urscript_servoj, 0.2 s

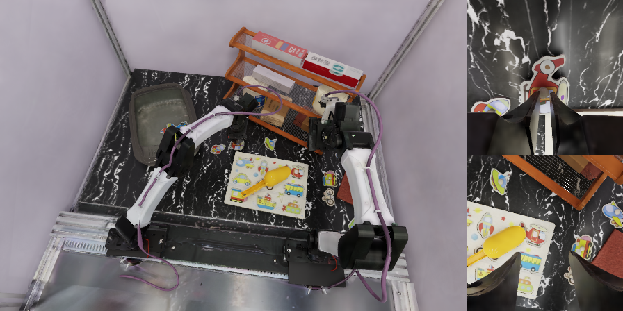R joints 0 73 68 -45 -6 -6, 320 -289 213, 63 11 -77, 15 -99 -2, 53. L joints -38 147 131 -58 -8 -30, 426 -16 30, 32 -6 -94, -12 -99 2, 12. Camera -165 -34 975, 48 3 -88, 6 -100 1
servoj([-0.0017, 1.2734, 1.1787, -0.7919, -0.1094, -0.1032]) # right
rq_move(97) # right
servoj([-0.6676, 2.5609, 2.2929, -1.0136, -0.1465, -0.5227]) # left
rq_move(217) # left

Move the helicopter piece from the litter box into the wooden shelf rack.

rq_move(99) # right
servoj([-0.6678, 2.5584, 2.2612, -0.9582, -0.2036, -0.5229]) # left
rq_move(255) # left
